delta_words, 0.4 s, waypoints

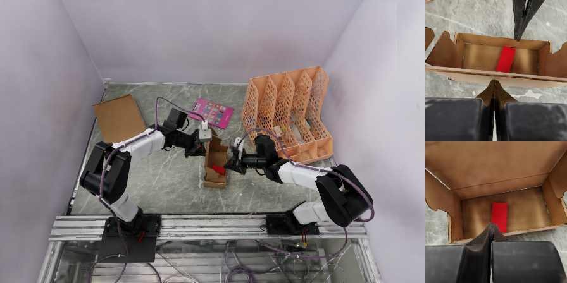R 88 862 412, -89 41 19, 23 5 97, 0. L 1 833 452, 85 52 -3, -2 -3 -100, 0. Camera 943, 3 85 52, 100 -4 0

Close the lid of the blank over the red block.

R left 2 up 5 away 8 tipaway 3 cw 1 L right 0
